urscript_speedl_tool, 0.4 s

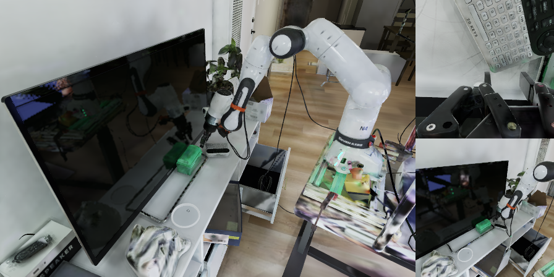R -26 753 1070, -31 95 10, -34 -1 -94, 43. Camera 1301, 0 56 83, 100 0 0

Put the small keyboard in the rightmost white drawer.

speedl(in_tool([0.057, 0.000, -0.021, -0.01, 0.00, 0.00]), a=5)
rq_move(131)
